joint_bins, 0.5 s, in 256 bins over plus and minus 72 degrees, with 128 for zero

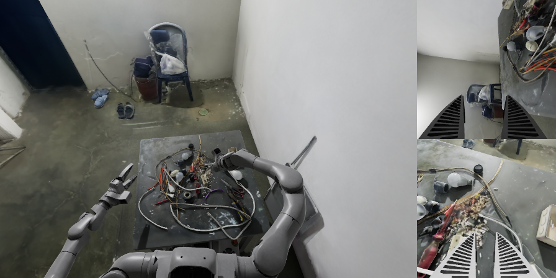R joints 28 -38 -115 -94 117 -37 -25, 633 -61 109, 43 25 -87, 53 -85 2, 34. L joints 132 56 -41 -113 22 -17 2, 508 411 221, 94 -27 -22, -25 -6 -97, 79. Camera -83 -39 1281, 63 1 -78, 4 -100 1

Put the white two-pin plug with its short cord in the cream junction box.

125 142 137 121 125 115 130 78 128 128 128 128 128 128 128 170
